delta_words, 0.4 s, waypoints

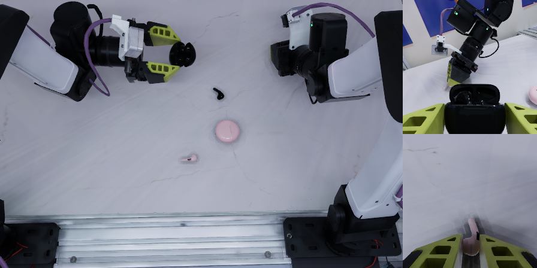R 180 686 517, -27 60 76, 95 5 30, 15. L -50 589 428, 100 2 -4, -4 27 -96, 50. Camera 706, 0 91 41, 100 0 0

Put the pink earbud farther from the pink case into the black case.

R left 85 up 99 near 61 tipaway 4 ccw 24 tipright 17 close 4 L right 0 close 41
